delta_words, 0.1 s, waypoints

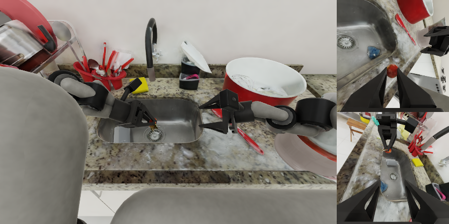R 106 335 314, -86 43 26, 6 -42 91, 56. L -53 362 314, 74 65 18, 66 -62 -42, 22. Base. Camera 476, 0 71 71, 100 0 0

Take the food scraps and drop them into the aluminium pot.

R left 48 down 24 near 3 tipaway 2 ccw 1 tipleft 4 open 2 L right 45 down 3 near 2 tipnear 1 tipright 6 close 5 B500500500
